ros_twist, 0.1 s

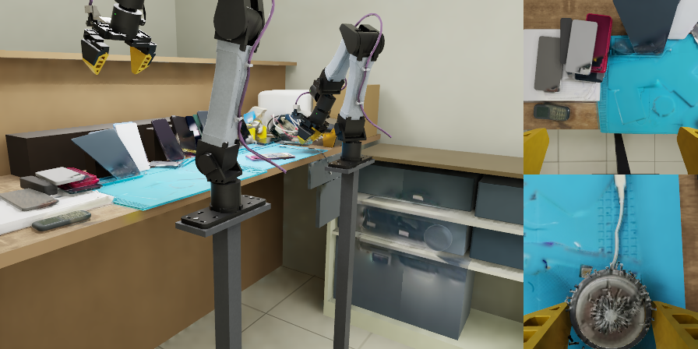R 239 -435 42, 47 0 -88, -2 -100 -1, 54. L 274 356 297, 44 -1 -90, 1 -100 2, 93. Camera -548 943 289, 57 -79 -24, -81 -59 0

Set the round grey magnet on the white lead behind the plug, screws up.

right_twist: {linear: {x: 0.035, y: -0.010, z: -0.045}, angular: {x: 0.00, y: 0.00, z: 0.00}}
right_gripper: {position: 0.013}
left_twist: {linear: {x: 0.000, y: 0.000, z: 0.000}, angular: {x: 0.00, y: 0.00, z: 0.00}}
left_gripper: {position: 0.093}
